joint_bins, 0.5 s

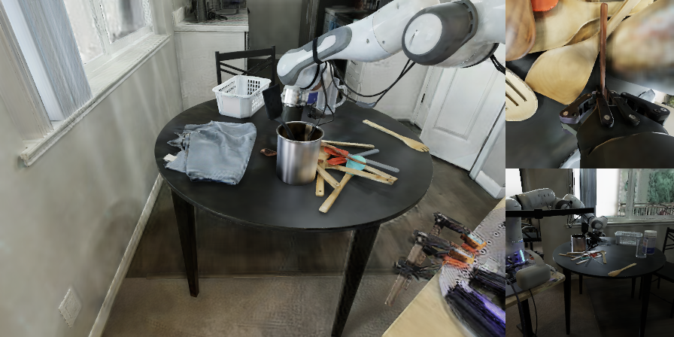R joints -11 76 9 -50 12 110 -35, 707 10 17, -22 37 -90, -34 84 43, 11. Camera 70 647 551, 65 -51 -56, -61 -79 1

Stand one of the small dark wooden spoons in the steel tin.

125 103 126 119 130 112 130 1
